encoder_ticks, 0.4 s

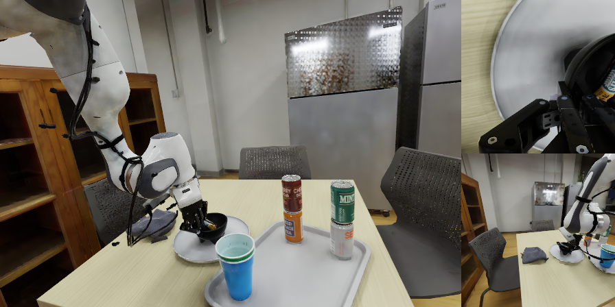R joints 13 32 -10 -133 26 177 75, 562 -18 62, 23 -4 -97, 96 -13 23, 7. Camera -18 -347 464, 92 31 -23, 29 -95 -12
2194,2410,1934,540,2340,4061,2905,7

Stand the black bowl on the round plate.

2191,2407,1938,541,2350,4059,2898,0
